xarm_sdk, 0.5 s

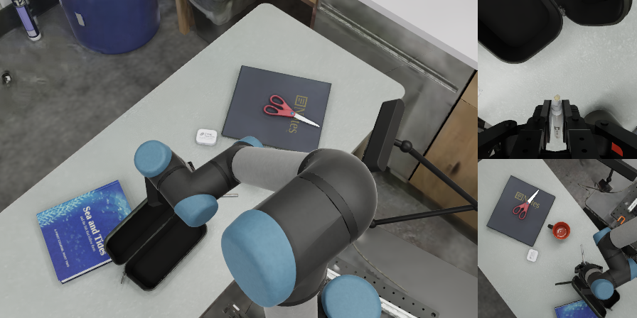R 433 -105 147, -14 -30 -94, 67 -73 13, 10. Camera 51 342 1304, 26 -43 -86, -85 -52 0
arm.set_servo_cartesian([433.2, -104.5, 146.5, 171.8, 17.8, 40.3])
arm.set_gripper_position(96)

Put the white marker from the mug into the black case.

arm.set_servo_cartesian([436.9, -74.4, 136.5, 171.8, 21.7, 47.8])
arm.set_gripper_position(5)
